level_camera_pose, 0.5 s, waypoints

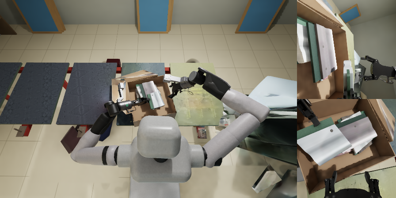R 144 918 560, -45 87 19, 19 -12 97, 70. L -10 924 494, 83 39 41, 43 -90 -1, 8. Camera 1099, -1 88 48, 100 1 0
R536729390455587519519488597070 L498731373583539541543410499008

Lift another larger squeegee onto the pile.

L489734392581528552526404510000
